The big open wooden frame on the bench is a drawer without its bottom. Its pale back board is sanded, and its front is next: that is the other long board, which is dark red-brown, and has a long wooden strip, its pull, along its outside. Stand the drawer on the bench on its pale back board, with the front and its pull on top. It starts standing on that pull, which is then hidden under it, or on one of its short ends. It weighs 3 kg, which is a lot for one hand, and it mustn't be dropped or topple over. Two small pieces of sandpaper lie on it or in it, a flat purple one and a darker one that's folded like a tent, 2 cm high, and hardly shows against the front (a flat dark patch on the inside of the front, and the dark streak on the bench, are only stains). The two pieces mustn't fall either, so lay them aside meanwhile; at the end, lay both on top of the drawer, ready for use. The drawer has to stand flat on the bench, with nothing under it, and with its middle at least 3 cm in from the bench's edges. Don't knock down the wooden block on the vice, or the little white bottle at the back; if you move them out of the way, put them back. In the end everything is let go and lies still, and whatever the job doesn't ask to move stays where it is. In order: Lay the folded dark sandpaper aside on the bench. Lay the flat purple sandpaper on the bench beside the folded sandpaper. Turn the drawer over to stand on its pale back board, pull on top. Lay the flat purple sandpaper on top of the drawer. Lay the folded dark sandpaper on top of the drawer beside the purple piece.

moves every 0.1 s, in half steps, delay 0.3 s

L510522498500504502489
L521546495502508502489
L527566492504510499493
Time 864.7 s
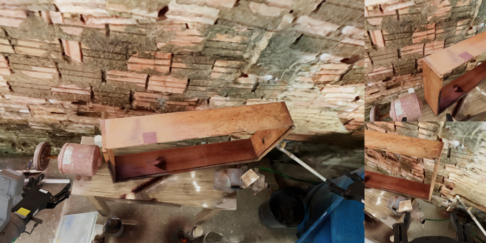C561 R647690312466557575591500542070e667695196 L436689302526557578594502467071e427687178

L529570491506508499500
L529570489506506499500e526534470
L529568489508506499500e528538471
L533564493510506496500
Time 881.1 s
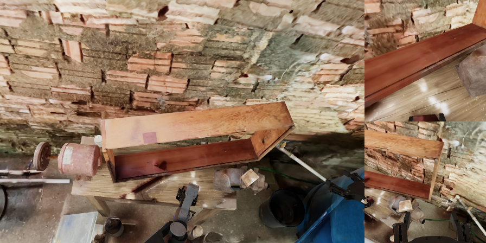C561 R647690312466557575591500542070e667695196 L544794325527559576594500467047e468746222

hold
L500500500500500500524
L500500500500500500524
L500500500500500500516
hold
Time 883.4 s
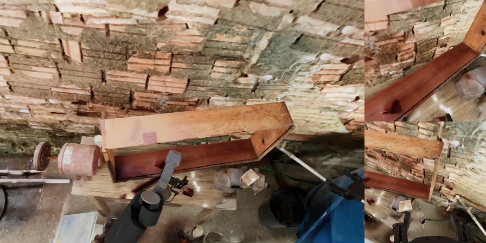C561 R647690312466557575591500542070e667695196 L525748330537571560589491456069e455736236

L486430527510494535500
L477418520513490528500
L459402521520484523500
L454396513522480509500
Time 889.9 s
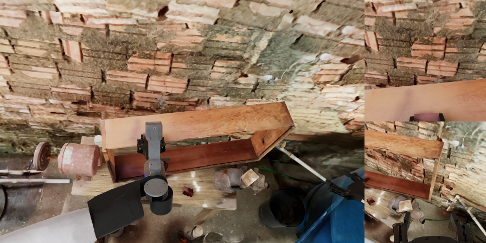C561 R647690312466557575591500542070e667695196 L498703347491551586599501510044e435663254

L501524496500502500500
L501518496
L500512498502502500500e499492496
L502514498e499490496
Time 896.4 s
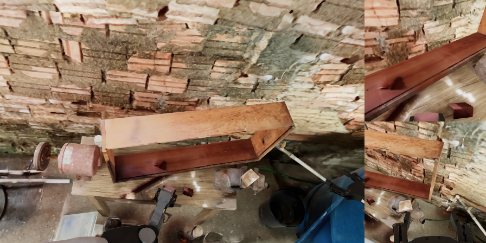C561 R647690312466557575591500542070e667695196 L521788324532550580593500463044e440707253

L499512504
L499508504
L499508504
L499508504
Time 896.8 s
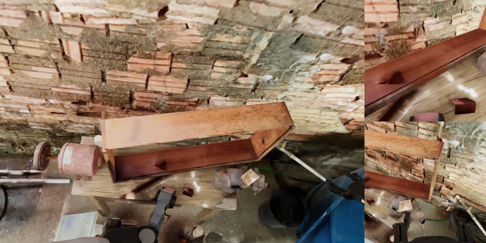C561 R647690312466557575591500542070e667695196 L521792323532551580593500463044e441710254

L499508504e503514491
L499506504e503514491
L497502507
L495496509
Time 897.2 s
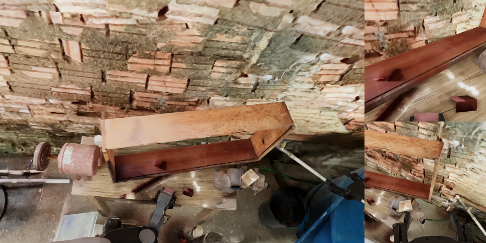C561 R647690312466557575591500542070e667695196 L522794323532551580593500463044e442711254

L499494508
L499494508
L497494507
L499496504
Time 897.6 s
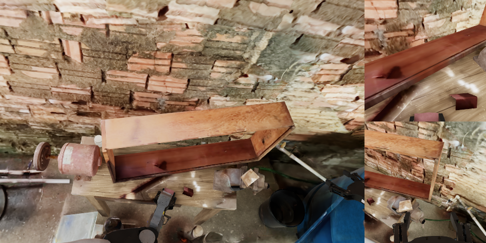C561 R647690312466557575591500542070e667695196 L522796323532551580593500463044e442712253

L499496504
L498498502
hold
hold
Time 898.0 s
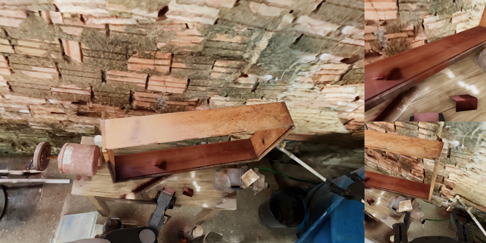C561 R647690312466557575591500542070e667695196 L522795324532550580593500463044e442712253

L498500500500498500527
L498500500500498500527
L502500500500500500518
hold
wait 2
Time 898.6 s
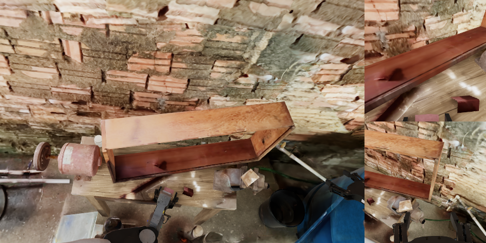C561 R647690312466557575591500542070e667695196 L521795324531550581593500464068e442712253

hold
L500476500
L500452500
L499418504
L497396505
L499428504e472480476
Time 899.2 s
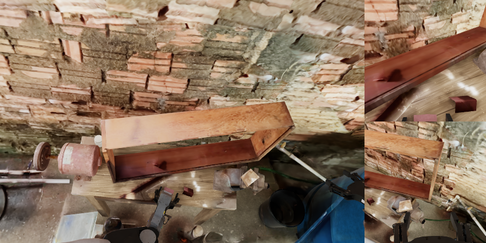C561 R647690312466557575591500542070e667695196 L522792323532550580593500463070e441711252

L499474504e487502480
L497504496
hold
hold
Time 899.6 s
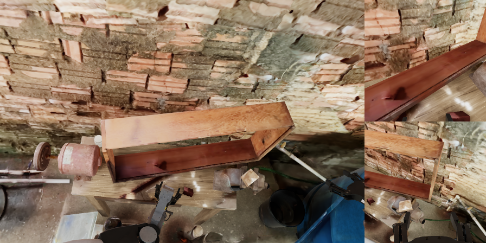C561 R647690312466557575591500542070e667695196 L522778324531550581593501464070e436705250

L498498500e497500496
L502492502504504499500e497500494
L511482502508506499500e495502493
L513474504510508500500e494504489
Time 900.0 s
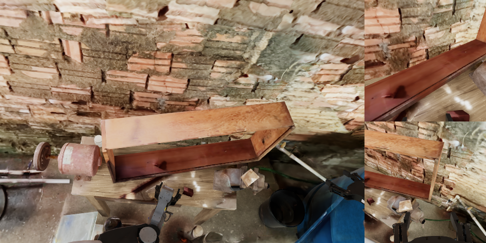C561 R647690312466557575591500542070e667695196 L522778324531550581593500464070e436706249

L519466503514512502500e494506485
L519458503517512503500e491506481
L518454501519514505500e491506479
L518448501523516506500e490506475
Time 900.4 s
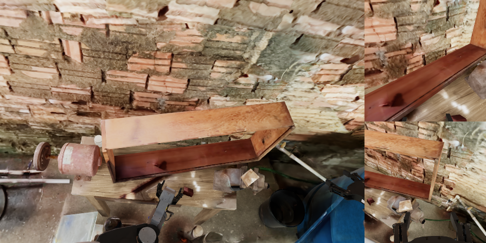C561 R647690312466557575591500542070e667695196 L525772325537543582590504457070e435707247

L516446499526516508500e488506474
L514442498528516510500e487506472
L512440498528516514500e487504470
L507442495529516518500e487504468
